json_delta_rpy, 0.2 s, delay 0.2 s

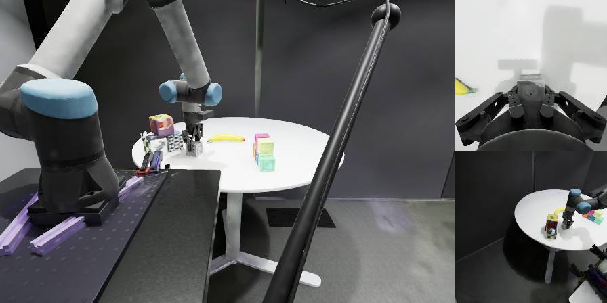R 589 -160 40, 0 0 -100, -91 41 0, 50. Camera -507 -319 436, 93 1 -36, 1 -100 0

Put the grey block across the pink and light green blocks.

{"arm": {"position": {"x": 0.1, "y": 0.5, "z": 11.3}, "grip": 0.12}}
